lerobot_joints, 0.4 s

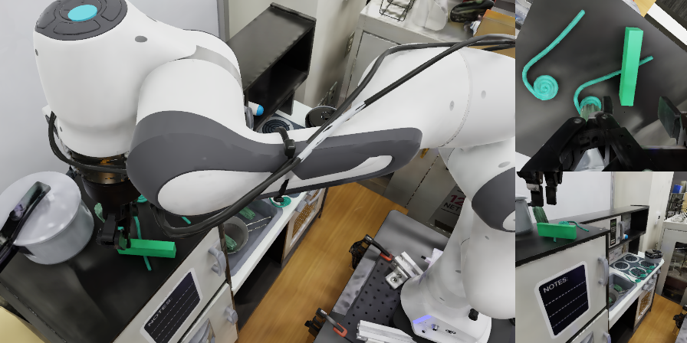R joints 16 13 23 -70 -4 91 6, 522 376 452, 12 10 -99, -51 86 2, 48. Camera 215 506 964, 31 -50 -81, -85 -53 0
{"j1.pos": 16.1, "j2.pos": 12.8, "j3.pos": 23.0, "j4.pos": -70.0, "j5.pos": -3.9, "j6.pos": 90.8, "j7.pos": 6.1, "grip.pos": 55}

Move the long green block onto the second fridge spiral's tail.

{"j1.pos": 16.7, "j2.pos": 11.7, "j3.pos": 23.0, "j4.pos": -72.6, "j5.pos": -4.9, "j6.pos": 89.7, "j7.pos": 8.8, "grip.pos": 55}
